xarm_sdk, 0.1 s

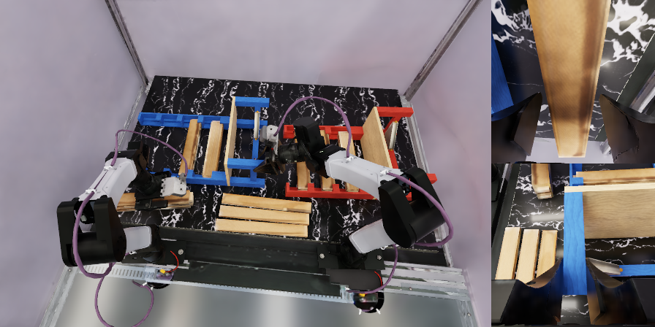R 246 -16 144, 4 93 -36, 100 -5 -1, 23. L 164 335 39, 1 -16 -99, -100 -8 1, 69. Camera -193 -1 899, 51 3 -86, 3 -100 -1
right.set_servo_cartesian([245.8, -15.7, 144.4, -177.7, -69.2, 85.1])
right.set_gripper_position(231)
left.set_servo_cartesian([163.7, 335.4, 39.5, 179.7, -9.4, -85.5])
left.set_gripper_position(675)

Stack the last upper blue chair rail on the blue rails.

right.set_servo_cartesian([245.8, -15.8, 144.4, -177.8, -69.2, 85.3])
right.set_gripper_position(0)
left.set_servo_cartesian([164.2, 334.9, 43.3, 179.7, -9.4, -85.5])
left.set_gripper_position(686)
